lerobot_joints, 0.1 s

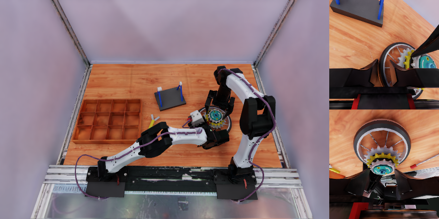R joints 9 108 87 -73 -1 29, 297 -235 94, -8 1 -100, -34 -94 1, 82. L joints -75 145 116 -53 -67 -103, 272 -147 28, 90 20 -40, 35 -88 33, 39. Camera -181 8 936, 51 3 -86, 2 -100 -2
{"right_j1.pos": 9.2, "right_j2.pos": 108.0, "right_j3.pos": 87.0, "right_j4.pos": -72.7, "right_j5.pos": -1.1, "right_j6.pos": 29.1, "right_grip.pos": 93, "left_j1.pos": -74.6, "left_j2.pos": 145.4, "left_j3.pos": 115.6, "left_j4.pos": -52.9, "left_j5.pos": -66.9, "left_j6.pos": -103.3, "left_grip.pos": 44}

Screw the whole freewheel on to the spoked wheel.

{"right_j1.pos": 9.3, "right_j2.pos": 108.0, "right_j3.pos": 87.1, "right_j4.pos": -72.9, "right_j5.pos": -1.2, "right_j6.pos": 29.2, "right_grip.pos": 94, "left_j1.pos": -74.5, "left_j2.pos": 145.8, "left_j3.pos": 115.7, "left_j4.pos": -53.2, "left_j5.pos": -67.7, "left_j6.pos": -103.0, "left_grip.pos": 44}
